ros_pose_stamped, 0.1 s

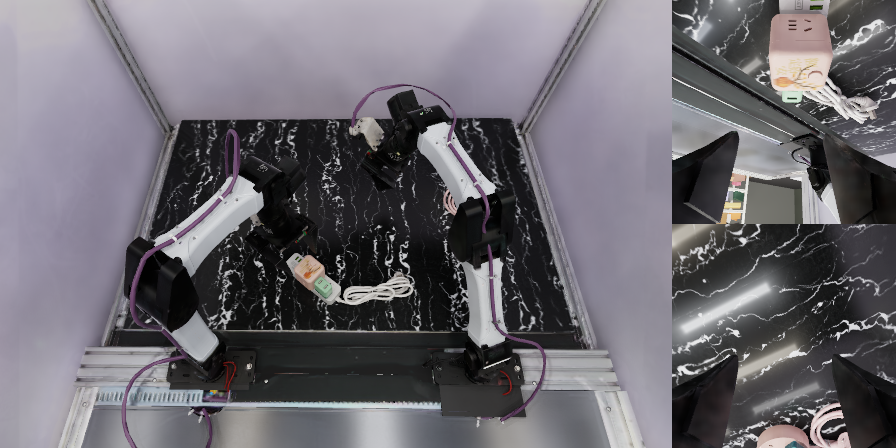R 453 -104 143, 22 44 -87, 91 -41 2, 77. L 205 100 164, -12 -13 -98, 75 -66 -1, 73. Camera -161 1 955, 50 2 -87, 1 -100 -2
right_pose: {position: {x: 0.4527, y: -0.1040, z: 0.1434}, orientation: {x: -0.810, y: -0.530, z: -0.217, w: 0.128}}
right_gripper: {position: 0.0770}
left_pose: {position: {x: 0.2054, y: 0.1005, z: 0.1638}, orientation: {x: 0.908, y: 0.410, z: -0.083, w: 0.033}}
left_gripper: {position: 0.0729}

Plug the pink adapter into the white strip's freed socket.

right_pose: {position: {x: 0.4527, y: -0.1042, z: 0.1433}, orientation: {x: -0.810, y: -0.530, z: -0.217, w: 0.128}}
right_gripper: {position: 0.0768}
left_pose: {position: {x: 0.1936, y: 0.1076, z: 0.1725}, orientation: {x: 0.907, y: 0.410, z: -0.089, w: 0.023}}
left_gripper: {position: 0.0731}
